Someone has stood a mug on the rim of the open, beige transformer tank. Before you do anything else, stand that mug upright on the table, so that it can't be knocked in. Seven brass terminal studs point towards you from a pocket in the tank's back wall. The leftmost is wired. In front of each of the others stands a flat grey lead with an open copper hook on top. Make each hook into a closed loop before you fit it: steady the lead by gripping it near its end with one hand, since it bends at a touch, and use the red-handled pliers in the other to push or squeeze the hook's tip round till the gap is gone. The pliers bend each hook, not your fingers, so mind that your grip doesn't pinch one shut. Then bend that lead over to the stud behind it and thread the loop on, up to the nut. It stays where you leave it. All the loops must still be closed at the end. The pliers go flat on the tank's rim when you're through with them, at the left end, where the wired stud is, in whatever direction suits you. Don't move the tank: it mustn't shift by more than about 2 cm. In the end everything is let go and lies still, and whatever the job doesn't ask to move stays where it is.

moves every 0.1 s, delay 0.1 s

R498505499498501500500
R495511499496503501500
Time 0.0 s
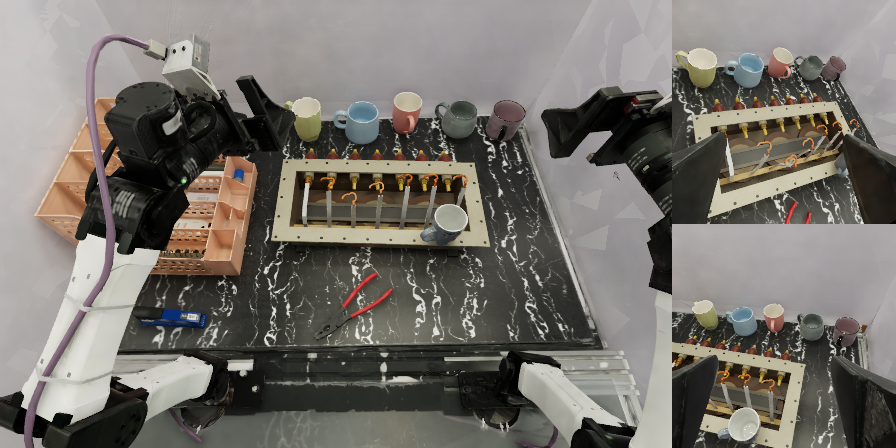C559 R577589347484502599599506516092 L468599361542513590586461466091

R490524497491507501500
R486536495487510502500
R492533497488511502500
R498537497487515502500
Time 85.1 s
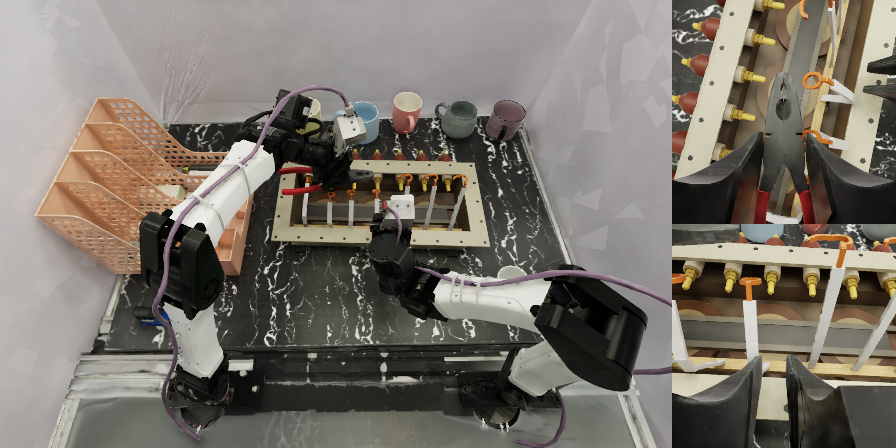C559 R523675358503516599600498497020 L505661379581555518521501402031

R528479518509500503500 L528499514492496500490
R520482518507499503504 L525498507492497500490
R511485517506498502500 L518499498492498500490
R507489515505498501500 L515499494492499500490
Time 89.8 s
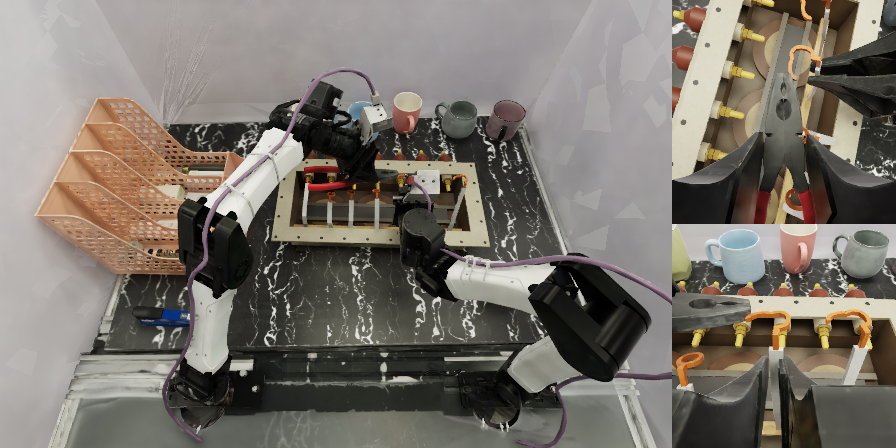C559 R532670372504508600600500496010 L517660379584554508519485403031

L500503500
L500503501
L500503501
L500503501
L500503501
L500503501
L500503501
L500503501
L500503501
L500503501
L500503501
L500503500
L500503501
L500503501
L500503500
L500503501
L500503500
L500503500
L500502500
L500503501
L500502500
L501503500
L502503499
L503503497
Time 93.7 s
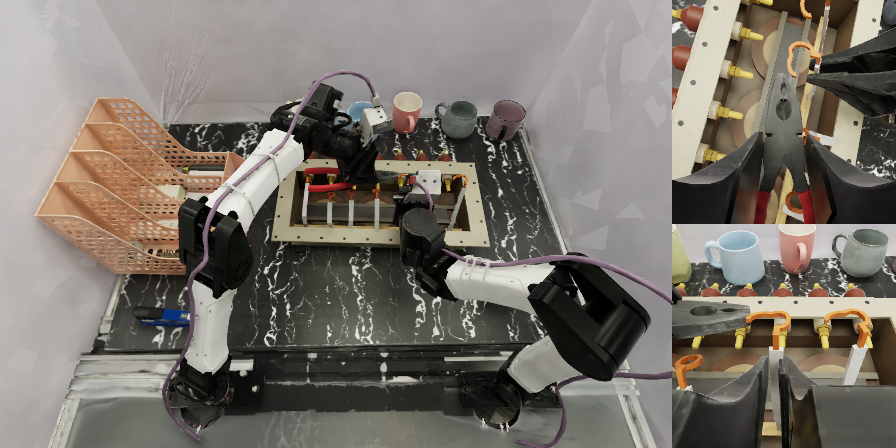C559 R532670372505508600600502495010 L518661379584554508519485403031

L514494492502503498490
L511495494501503498490
L506495497
L502496499
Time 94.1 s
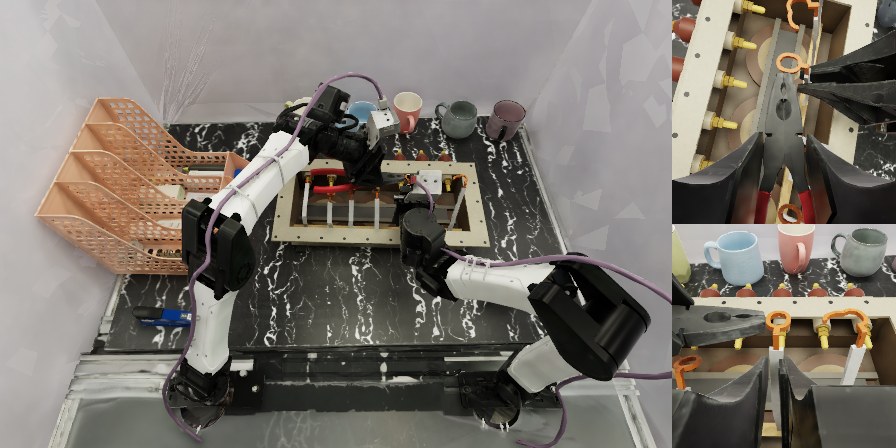C559 R532670372505508600600503495010 L521661377584554507516487402031

L501496499
L501496499
L493496499
L485495500
R499500496 L471495500
R499501492501499499492 L456494501
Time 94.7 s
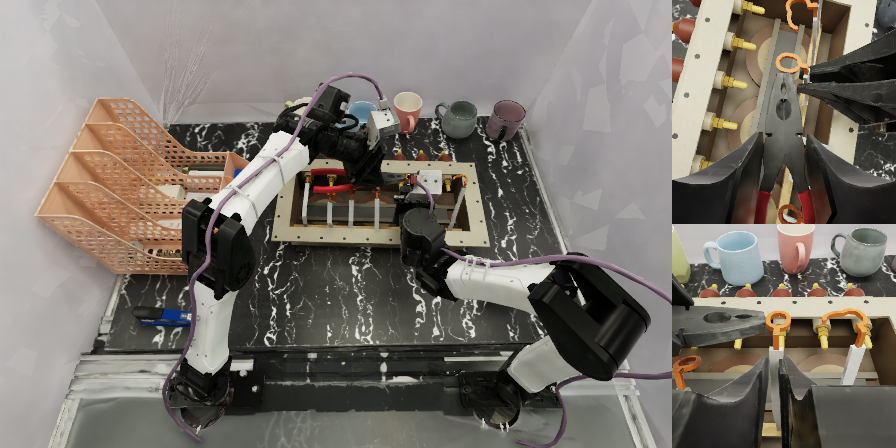C559 R532670372504508600600502495010 L520661377585552504513487402031

R499501490502500499492 L451495500
R500502479505501500492 L447493501500497502490
R501503468507502501492 L448489500501496502490
R502504461507503502492 L461487495501497502490
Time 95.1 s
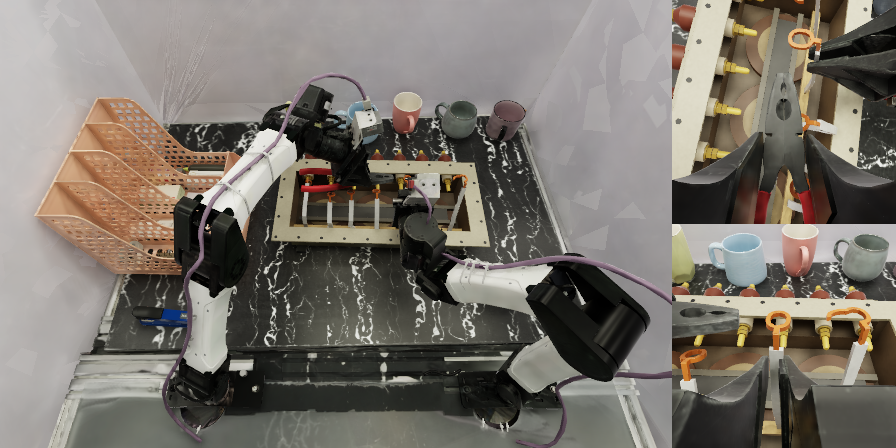C559 R531670369502503600600501498010 L512662379586551504513486402031

R503506458505503502492 L471489492500498502490
R506506471498504501492 L478493492499498503490
R508505483491505501492 L480496493498498503490
R510502498483505501492 L480497494498497503490
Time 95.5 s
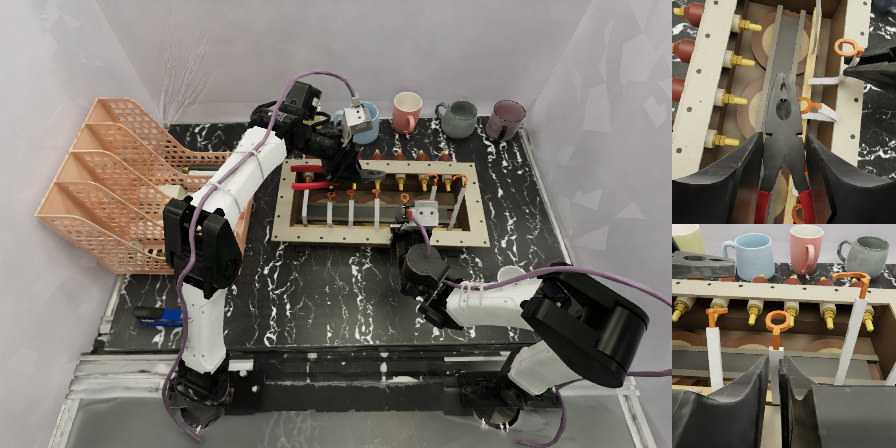C559 R529672359500502600600500500010 L509660378586550504511488401031

R510503505477505501492 L480496495498497503490
R510505510473505500492 L481496496499496503490
R509506512471504500492 L485496498499497502490
R509509510471503500492 L491498499
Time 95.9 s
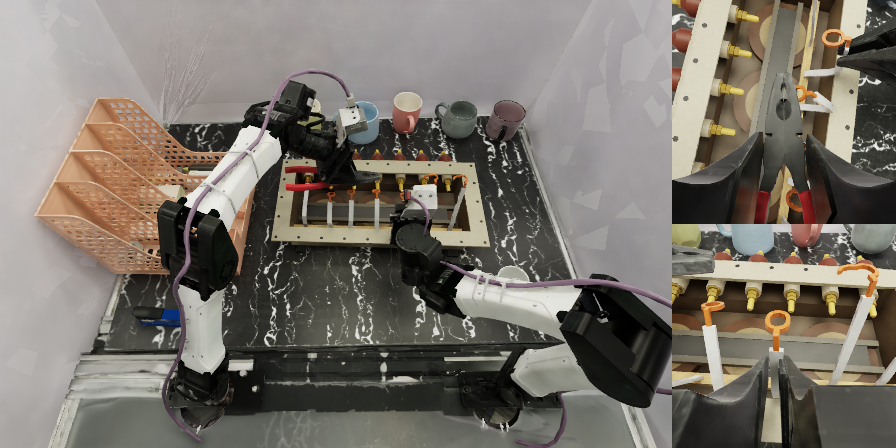C559 R529672362501523597600499500010 L505658377586551505513487402031

R510511507470503500492 L498502501
R509511503476503500492 L501506501
R509510501480504499492 L501506502
R509509496487504499514 L501506503
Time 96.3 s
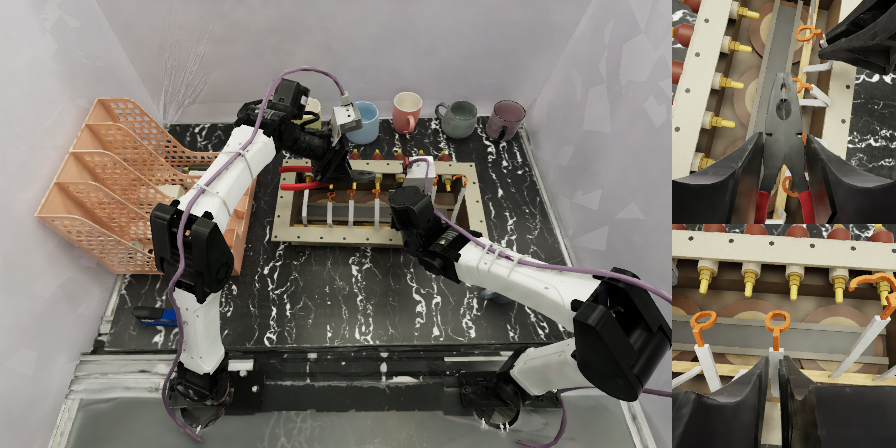C559 R529673366499546589600501501010 L504657377585552505514486402031

R509507495492504499510 L501505503
R510505496495505499509 L501505503
R511500499498506499500 L501505503
R511497501500507499500 L501505503
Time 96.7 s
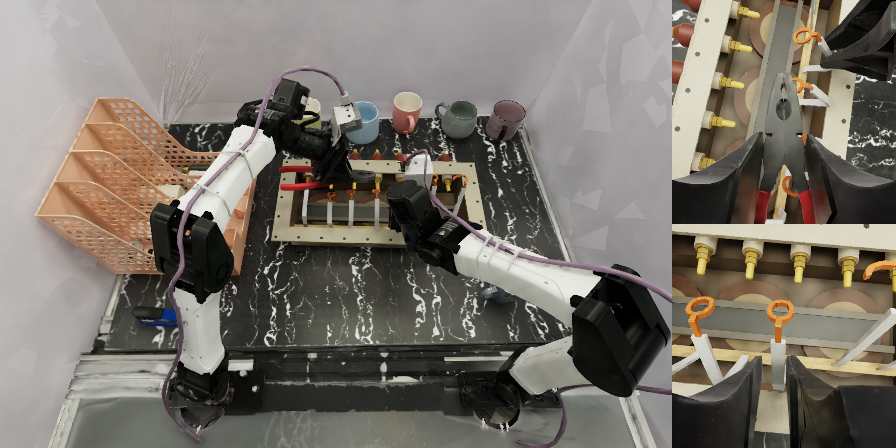C559 R529676363498553585600501502020 L504658377585552505514487402031

R510495503501506499500 L501505503
R509492501505506499500 L501504503
R507491498508505499500 L501504503
R505491489515503499500 L501504502
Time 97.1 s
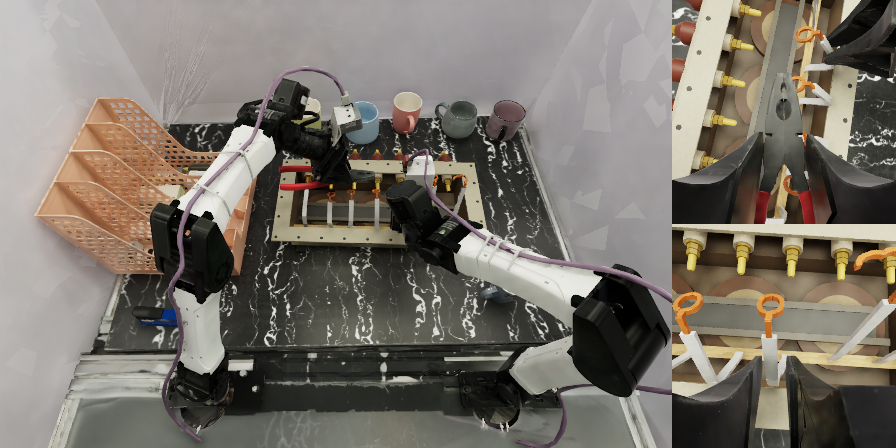C559 R531676364501552585600500499020 L504658377585552505514487402031

R504489480522502500500 L501503502
R503487474528502500500 L501501502
R503480476532502501500
R511475490532503502500 L506499502501498500490
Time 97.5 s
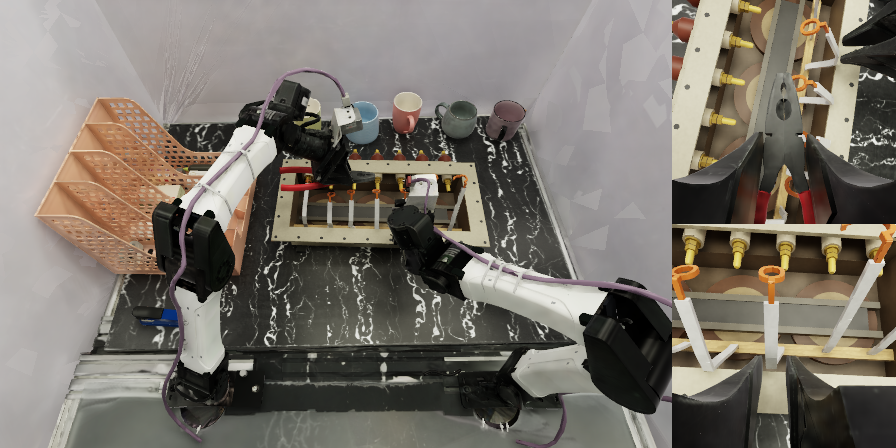C559 R531677356502536593600498499020 L504659377585553505515486402031

R519472500530504504500 L513498503501496500490
R530471513524504504500 L525499506501492501490
R535471521519502504500 L537501505499489501490
R535474522514501503500 L537502505498489501490
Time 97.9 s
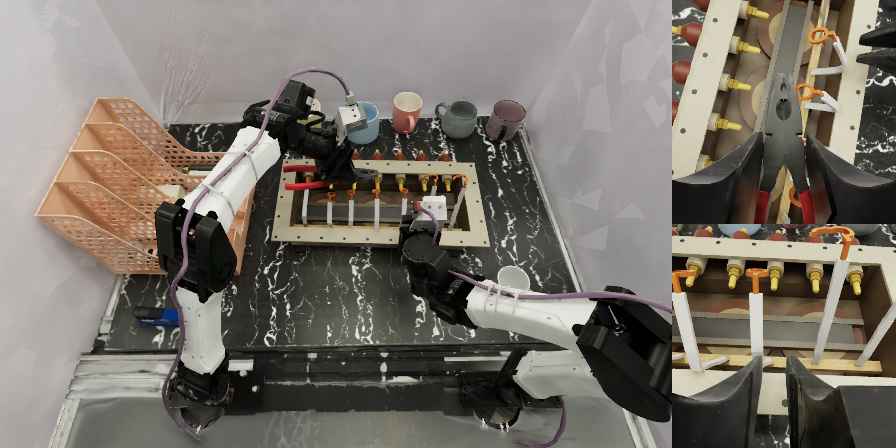C559 R538674358506517598600499494020 L509659378584554510519488402031

R522481520510498502504 L537504507497488500490
R508489515507494501500 L532506511497486501490
R502495513505493499500 L529503513499486500490
R501499512503494499500 L524496514501487500490
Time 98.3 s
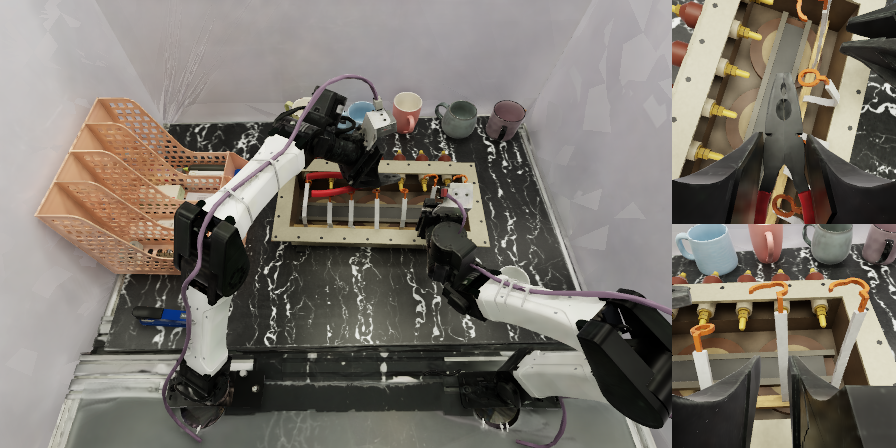C559 R547670365508510599600503491023 L521664378581557514528484405031

R499500511502495498500 L521490512503490498490
R496498510503495499500 L519486509503492498490
R495495510503495499500 L516486507503494497490
R494491511504496500500 L514488506503495498490
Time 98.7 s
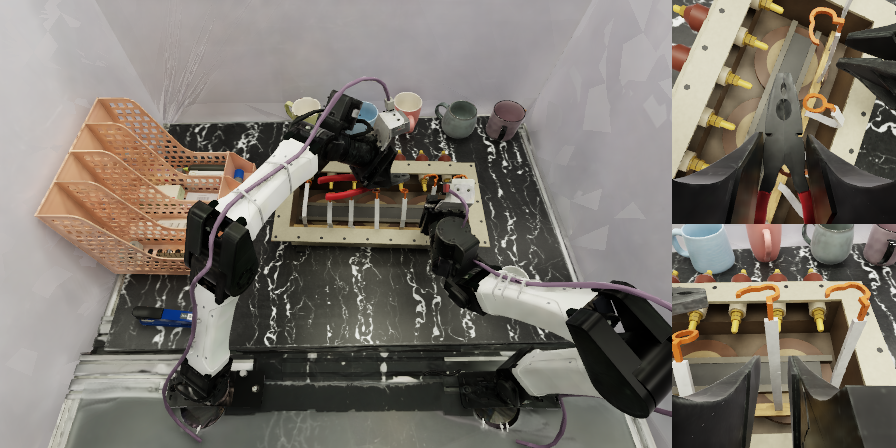C559 R548673368507512599600501493023 L526663378580557518533484407031

R494488511505496500500 L512490506503496498490
R494488509505496500500 L511490506503496498490
R494490509504497500500 L511490504503498498490
R495490509504497500500 L510489502503499497490
